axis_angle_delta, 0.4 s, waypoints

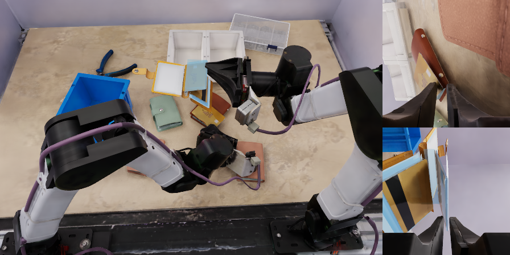R 349 -79 201, 11 99 -1, 1 0 100, 7. L 288 -93 21, 78 -45 -44, -44 10 -89, 11. Camera -119 -15 702, 53 -2 -85, -4 -100 0

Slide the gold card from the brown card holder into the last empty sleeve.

right position: 0.0 0.0 0.0; rotation: -0.03 0.10 0.99 0.1; gripper: 0.2
left position: 0.1 -0.1 1.6; rotation: -0.89 -0.46 0.01 1.1; gripper: 0.0
